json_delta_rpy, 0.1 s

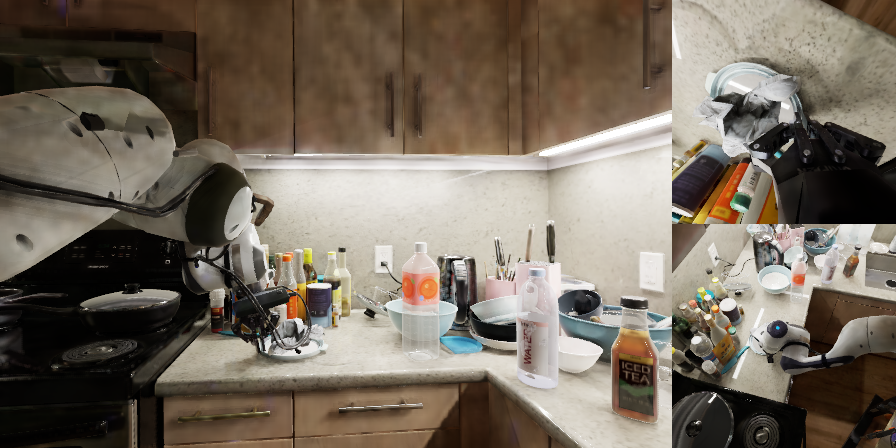R 785 250 22, 24 -2 -97, -73 66 -20, 10. Camera -9 -296 360, 93 37 0, 37 -93 -1

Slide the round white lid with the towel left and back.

{"arm": {"grip": 0.00}}
